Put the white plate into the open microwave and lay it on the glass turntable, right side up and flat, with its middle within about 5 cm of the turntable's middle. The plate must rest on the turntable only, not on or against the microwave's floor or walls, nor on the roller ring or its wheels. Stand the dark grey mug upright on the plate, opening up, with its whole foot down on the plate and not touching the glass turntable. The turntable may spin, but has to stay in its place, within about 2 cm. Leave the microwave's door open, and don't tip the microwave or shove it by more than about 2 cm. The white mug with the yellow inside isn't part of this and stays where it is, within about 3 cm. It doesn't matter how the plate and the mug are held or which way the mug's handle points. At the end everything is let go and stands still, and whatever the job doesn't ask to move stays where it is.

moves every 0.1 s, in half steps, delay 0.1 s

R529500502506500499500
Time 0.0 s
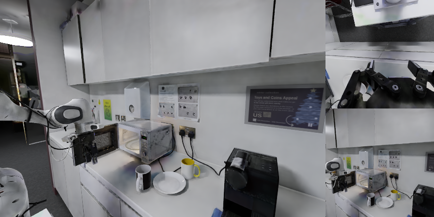C508 R405598414519597484428525565088e327518325

R561502505510500499500
R588502506513500499500
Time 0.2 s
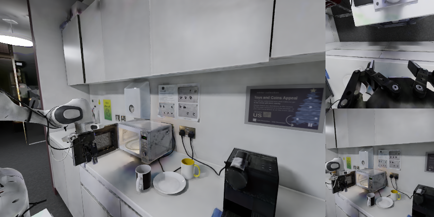C508 R406598414519597486428524565088e327518325

R582504502510498499500
R586504502510498499500
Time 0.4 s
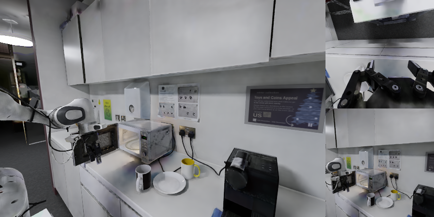C508 R412598415519598489429522567088e328517326

R593500506511498497500
R603498508514498497500
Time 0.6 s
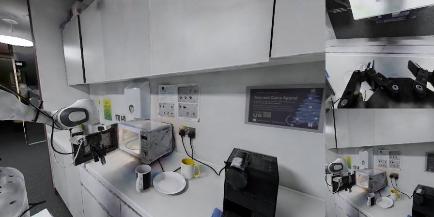C508 R417599415519598492429519568088e329515328

R586496506511498497500
R590494507511498497500
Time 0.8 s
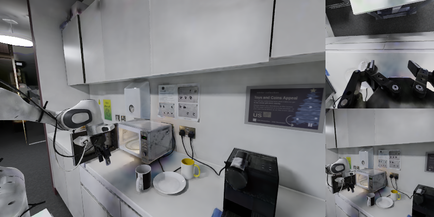C508 R423599415520598496429517568088e331514330

R593494509511496497500
R605494509512496496500
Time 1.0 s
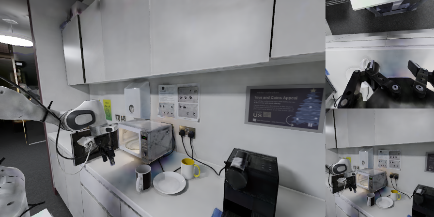C508 R429599416520598500429515569088e333513331

R590496507509498496500
R593496506509498496500
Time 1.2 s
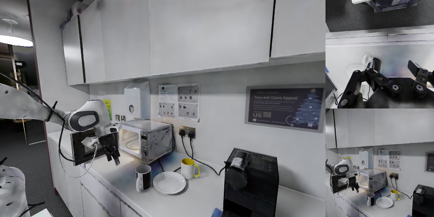C508 R435599416521598504429512569088e336511333

R599496508509498496500
R608496509512498496500
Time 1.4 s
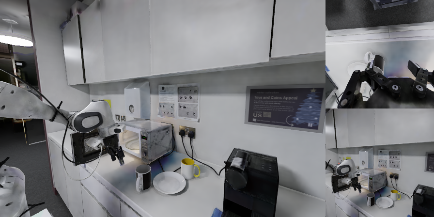C508 R441599417521597506429511570088e339510335

R590496507508498498500
R592498508510498499500
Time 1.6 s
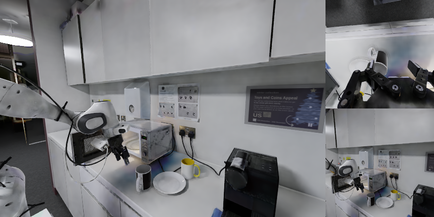C508 R447599417523597509429510570088e342509337

R594498512513498499500
R602496514515498498500
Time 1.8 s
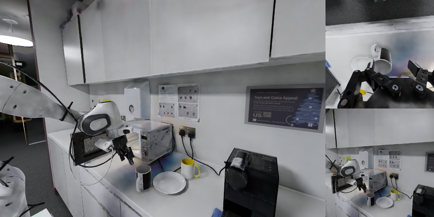C508 R453599417523597511429509570088e346508340

R587498512513498499500
R579498514512496500500
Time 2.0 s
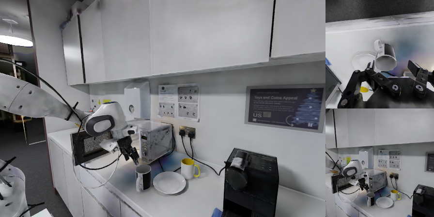C508 R459599417524596515430507571088e349507342

R569496517512496500500
R562496518510496499500
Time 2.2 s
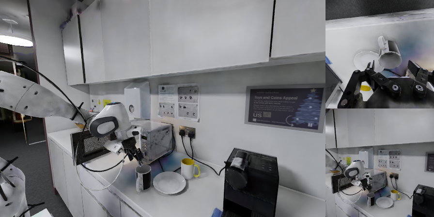C508 R464600417524596517430505571088e352506344

R556494516510496499500
R547496515507498500500
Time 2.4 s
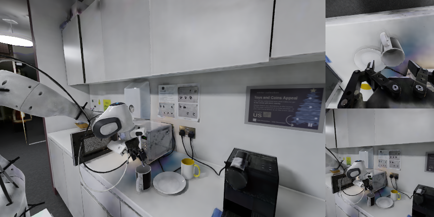C508 R468600417524595519429503571088e355506346

R540494516507498500500
R535494515506498499500
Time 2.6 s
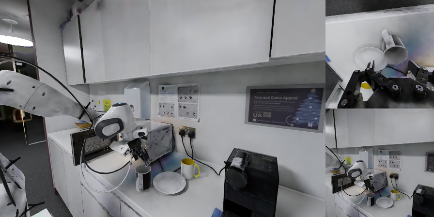C508 R471600418524595521430502571088e357506347

R534494514506496499500
R532494513506496499500
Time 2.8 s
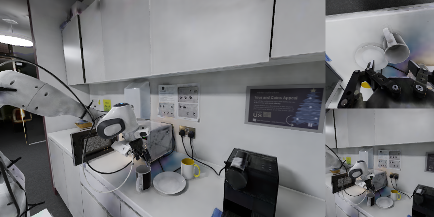C508 R473600418524595521430502571088e358505348

R532494513506498499500
R528494513506498499500
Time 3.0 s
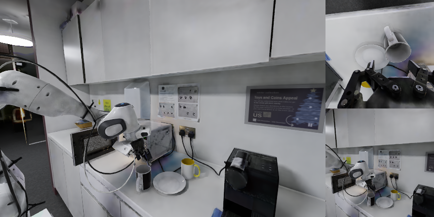C508 R474600418524595522429501571088e359505349

R521494511
R517494511
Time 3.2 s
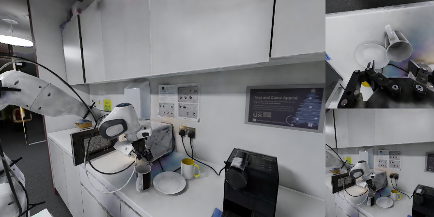C508 R475600418524594522430501571088e360505349

R512494510
R511494509
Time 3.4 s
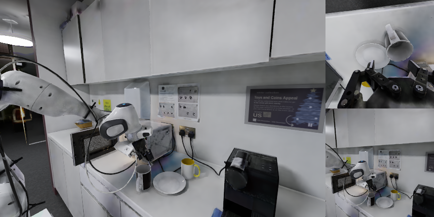C508 R476600419524594523429501571088e360505350

R509496508
R507498504
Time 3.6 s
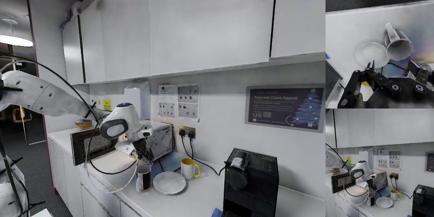C508 R477599419524594524429500570088e361505350

R503498502
hold
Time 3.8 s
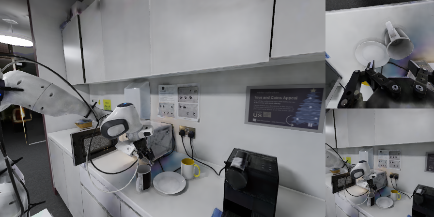C508 R477599420524594524429500570088e361505350

hold
hold
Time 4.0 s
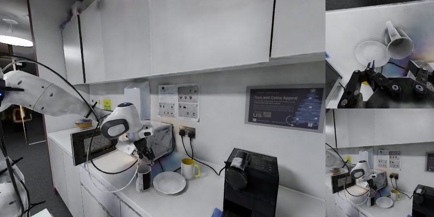C508 R477599420524594524429500570088e361505350

hold
R501510498500500500482
R502520497500500500482
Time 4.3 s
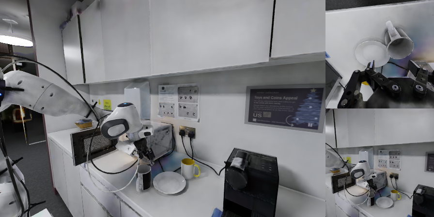C508 R477599420524594524429500570086e362505350

R503534495500500500467
R503548495500500500478
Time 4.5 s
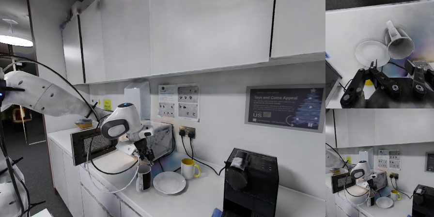C508 R478600420524594524429500570071e362505351

R498560496500500500479
R497562498500500500489
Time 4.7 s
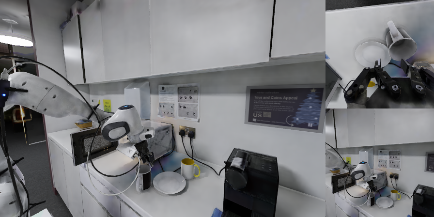C508 R479603419524594524429500570054e363505352

R494558499500500500494
R494542499
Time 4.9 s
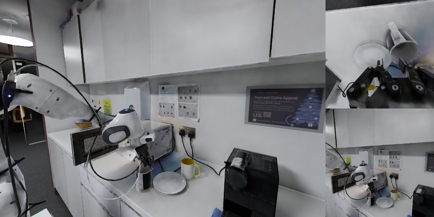C508 R479607419524594524429500570046e365505353

R492534497
R492528497
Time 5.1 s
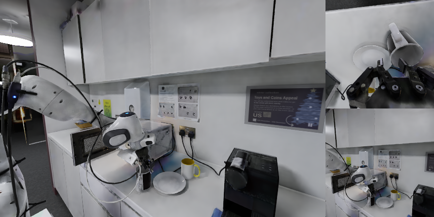C508 R479610419524594524429500570046e366506355

R492526497
R492526497
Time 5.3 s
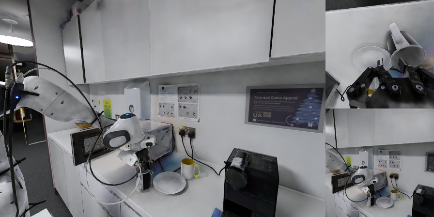C508 R479612420524594524429500570046e367506356

R492526497
R492526497
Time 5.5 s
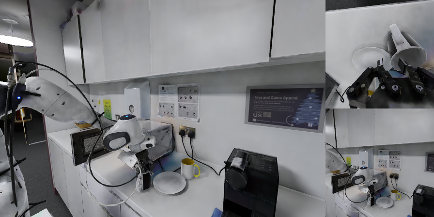C508 R479614419524594524429500570046e368506356

R490524496
R490518496
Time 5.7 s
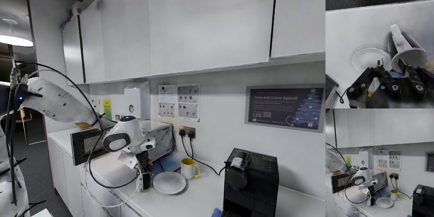C508 R479615419524594524429500570046e368506357

R490512496
R492506497
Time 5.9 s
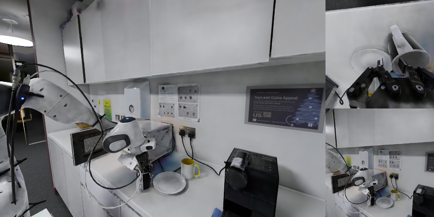C508 R479616419524594524429500570046e369506357

R492504497
R492502497
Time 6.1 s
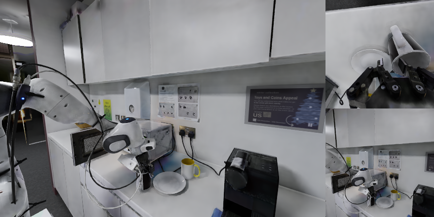C508 R479617419524594524429500570046e369506357

R492502497
R494498499
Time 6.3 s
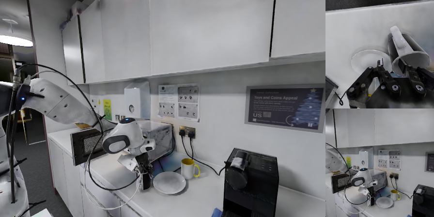C508 R479617419524594524429500570046e369506357

R496496500
R496494500
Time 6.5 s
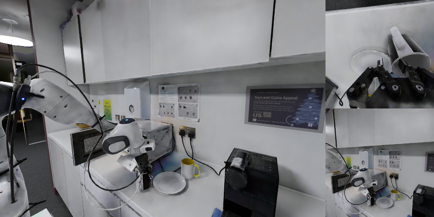C508 R478618419524594524429500570046e369506357

R497494501
R497496501
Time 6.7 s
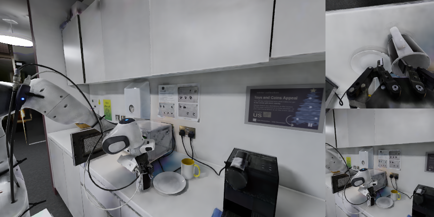C508 R478617419524594524429500570046e369506357

hold
hold
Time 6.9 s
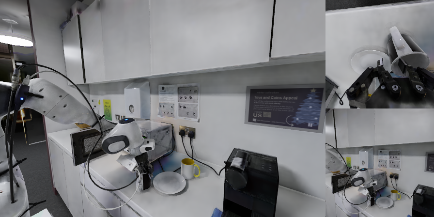C508 R478617419524594524429500570046e368506357

hold
hold
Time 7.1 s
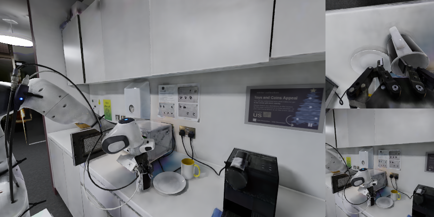C508 R478617419524594524429500570046e368506357

hold
R500500500500500500460
R500500500500500500460
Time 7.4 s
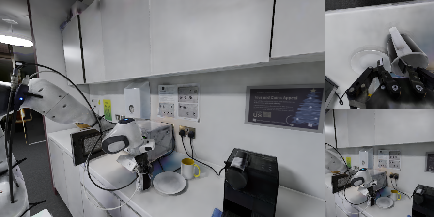C508 R478617419524594524429500570044e368506357

R500500500500500500460
R500500500500500500467
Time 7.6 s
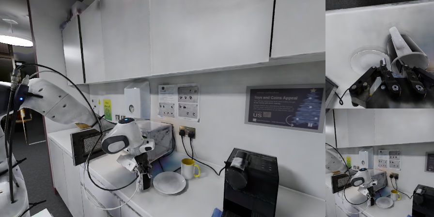C508 R478617419524594524429500570028e368506357

R500500500500500500477
R500500500500500500487
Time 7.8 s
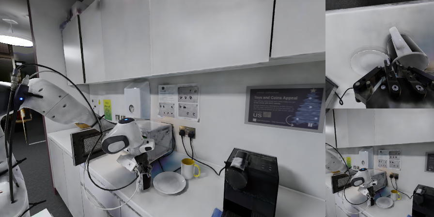C508 R478617419524594525429500570010e368506357

R501500498499500502493
R501500498499500502493
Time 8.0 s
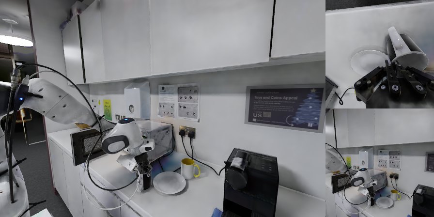C508 R478617419524594525429500570008e368506357

R501500498499500502493
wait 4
R501466498
R501430498
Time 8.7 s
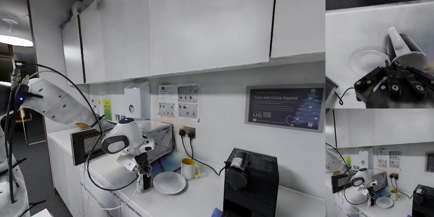C508 R478617419524594524429500570008e368506357

R534410498500510500493
R567398495499520497493
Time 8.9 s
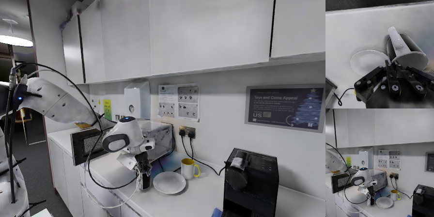C508 R478614419522594524428499570008e367506356

R592422492500528496493
R605454490498532496493
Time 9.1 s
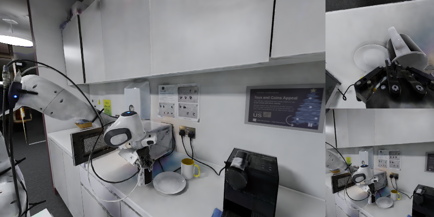C508 R482607419524594525431498573008e367506355

R609482492495532497493
R614500496494532499493
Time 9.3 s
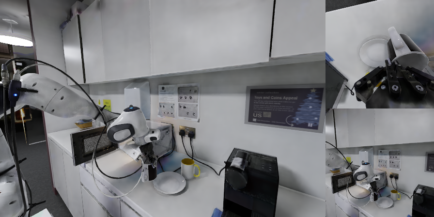C508 R487603418526593524436498577008e368506356

R620506500493532500493
R618506501496532500493
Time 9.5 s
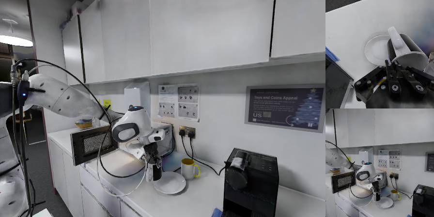C508 R494603417528594521442499581008e372507360

R608518504497530501493
R593526506498526499493
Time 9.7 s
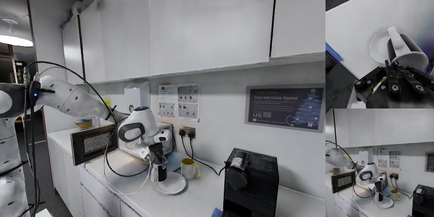C508 R501604416529594518447500585008e377508365

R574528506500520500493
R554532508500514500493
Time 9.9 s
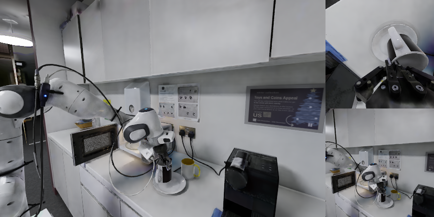C508 R506606416530594516452500588007e381509368

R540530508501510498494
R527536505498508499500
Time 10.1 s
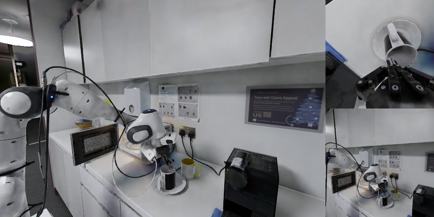C508 R509608416530594516454499589000e383511371

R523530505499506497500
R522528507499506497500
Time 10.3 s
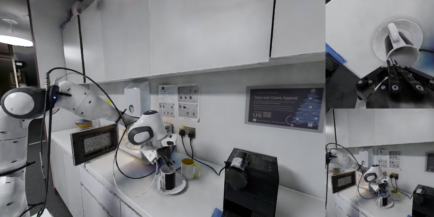C508 R510610416529594515455499589000e384511372

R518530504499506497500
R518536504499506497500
